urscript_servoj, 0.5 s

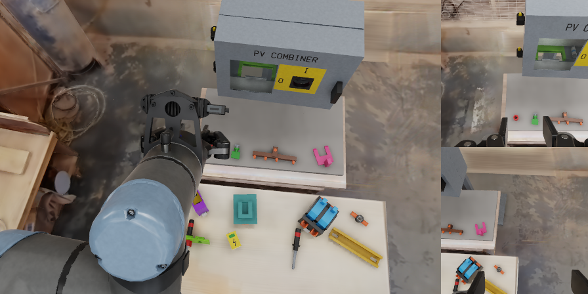R joints -73 -53 -112 -78 82 15, 368 -396 1329, 48 0 -88, 0 -100 1, 88. L joints -97 -69 -122 -39 93 -4, 464 155 1263, 65 -2 -76, -4 -100 0, 40. Camera 247 80 1769, 35 5 -94, 5 -100 -3
servoj([-1.2660, -0.9174, -1.9591, -1.3567, 1.4226, 0.2597]) # right
rq_move(0) # right
servoj([-1.6956, -1.2009, -2.1218, -0.6856, 1.6291, -0.0629]) # left
rq_move(139) # left

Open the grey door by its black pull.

servoj([-2.0761, -1.6340, -1.9983, -0.2768, 1.8837, -0.2957]) # left
